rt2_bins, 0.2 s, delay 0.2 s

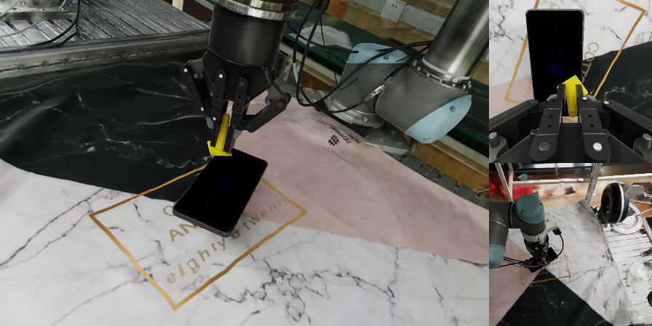R 478 20 126, -1 0 -100, 41 -91 0, 15. Camera 757 252 370, -66 -45 -60, -68 70 22

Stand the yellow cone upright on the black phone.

0 128 129 127 128 128 128 254
